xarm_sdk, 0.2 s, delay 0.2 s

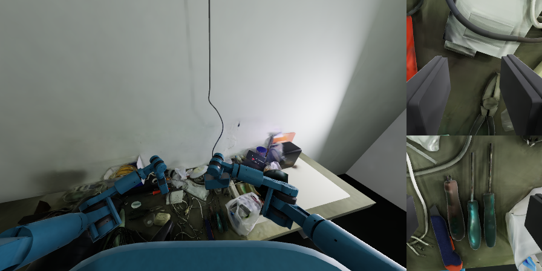R 486 -65 173, 3 1 -100, 10 -100 0, 72. L 535 290 111, -1 0 -100, -89 -46 0, 32. Base. Camera 54 -2 867, 85 1 -53, 0 -100 -3
right.set_servo_cartesian([486.3, -65.5, 172.6, -179.8, -1.8, 5.5])
right.set_gripper_position(844)
left.set_servo_cartesian([535.4, 289.5, 110.8, 179.7, 0.3, -62.8])
left.set_gripper_position(381)
base.move(0.0, 0.0, 0.0)

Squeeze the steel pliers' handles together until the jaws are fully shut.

right.set_servo_cartesian([486.5, -65.5, 172.8, -179.8, -1.8, 5.4])
right.set_gripper_position(850)
left.set_servo_cartesian([536.3, 290.4, 113.6, 179.8, 0.1, -69.8])
left.set_gripper_position(378)
